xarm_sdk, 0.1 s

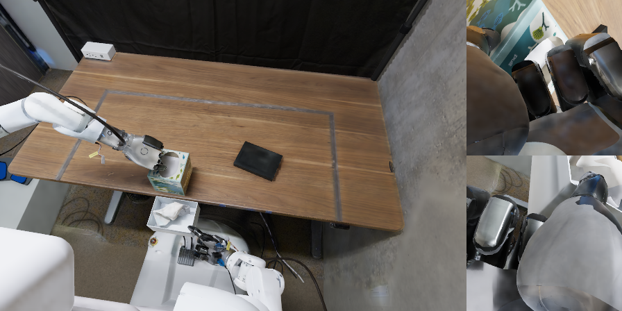R 221 -34 -39, 26 97 0, 0 0 100, 71, tips -28 -129 243, -28 -216 242, -3 -143 149, 20 -139 146, 38 -146 136. L 393 107 117, 31 1 -95, 1 -100 -1, 13, tips -17 149 236, -19 171 236, -4 148 150, 15 150 144, 34 154 132. Camera 31 -214 876, 50 8 -87, 16 -99 0
right.set_servo_cartesian([221.0, -34.1, -38.8, 90.0, 0.3, 164.9])
right.set_gripper_position(631)
right.move_thumb(-27.5, -129.3, 242.6)
right.move_index(-27.8, -216.0, 241.7)
right.move_middle(-3.0, -143.1, 148.9)
right.move_ring(20.3, -139.5, 146.1)
right.move_little(37.8, -145.6, 136.4)
left.set_servo_cartesian([393.2, 107.0, 116.8, -179.6, -18.0, 0.3])
left.set_gripper_position(115)
left.move_thumb(-17.3, 149.5, 236.2)
left.move_index(-18.9, 170.5, 236.3)
left.move_middle(-4.4, 148.3, 149.6)
left.move_ring(14.9, 149.9, 143.9)
left.move_little(33.6, 153.8, 132.3)

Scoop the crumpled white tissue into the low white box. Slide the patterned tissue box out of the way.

right.set_servo_cartesian([221.0, -34.1, -38.8, 90.1, 0.3, 164.9])
right.set_gripper_position(236)
right.move_thumb(-27.5, -129.2, 242.6)
right.move_index(-27.8, -215.7, 241.7)
left.set_servo_cartesian([386.3, 107.2, 116.9, -179.5, -18.0, 0.3])
left.set_gripper_position(0)
left.move_thumb(-17.3, 149.4, 236.2)
left.move_index(-18.9, 170.4, 236.2)
